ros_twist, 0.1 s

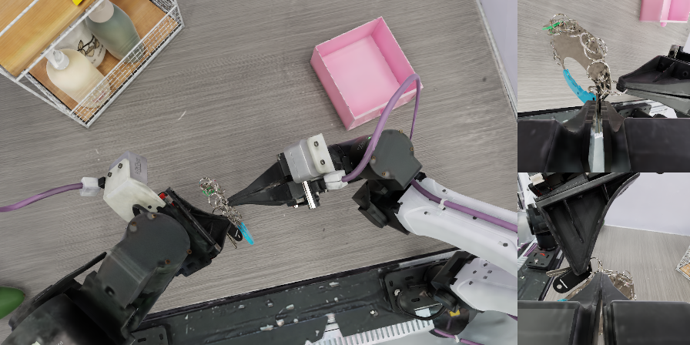R 207 24 236, -11 99 11, 99 10 8, 2. L 181 59 230, 52 -41 -75, 21 -78 58, 4. Camera 141 5 764, 18 -4 -98, -22 -98 0

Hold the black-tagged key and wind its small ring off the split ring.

right_twist: {linear: {x: 0.000, y: 0.000, z: 0.000}, angular: {x: -0.02, y: -0.02, z: 0.00}}
right_gripper: {position: 0.000}
left_twist: {linear: {x: 0.000, y: 0.000, z: 0.000}, angular: {x: -0.03, y: -0.02, z: 0.00}}
left_gripper: {position: 0.000}
